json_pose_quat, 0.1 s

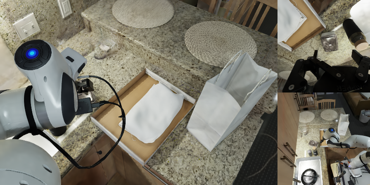R 394 387 195, 31 24 -92, -66 76 -3, 89. Camera 108 -24 804, 53 29 -80, 49 -87 0
{"arm": {"position": [0.394, 0.387, 0.195], "rotation": [0.194, -0.345, 0.917, 0.058], "gripper": 0.089}}

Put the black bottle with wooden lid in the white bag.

{"arm": {"position": [0.351, 0.470, 0.173], "rotation": [0.221, -0.433, 0.868, 0.105]}}
